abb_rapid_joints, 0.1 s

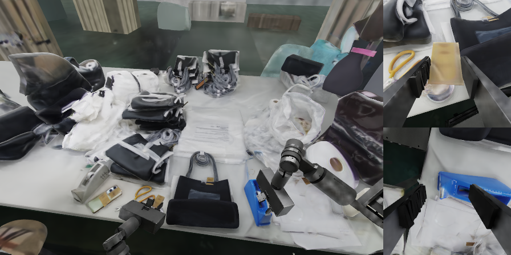R joints 136 -53 -135 -98 53 112 -45, 420 -326 166, 0 0 -100, 97 23 0, 56. L joints 95 93 -52 -87 42 51 -45, 447 160 117, 70 -29 -65, -37 -93 0, 38. Torso joints 170. Base. Camera 60 -2 966, 73 0 -68, 0 -100 0
T_ROB_R: MoveAbsJ [135.5,-52.9,-135.5,-97.8,52.9,112.1,-45.3], vmax, fine, tool0;
T_ROB_R: g_MoveTo 55.8;
T_ROB_L: MoveAbsJ [94.9,93.2,-52.4,-86.5,41.8,51.2,-44.8], vmax, fine, tool0;
T_ROB_L: g_MoveTo 38.3;
Set_torso [169.9];
Set_base [0.0,0.0,0.0];

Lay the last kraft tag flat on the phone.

T_ROB_R: g_MoveTo 56.4;
T_ROB_L: MoveAbsJ [97.7,94.9,-57.1,-87.5,48.1,54.2,-51.4], vmax, fine, tool0;
T_ROB_L: g_MoveTo 32.2;
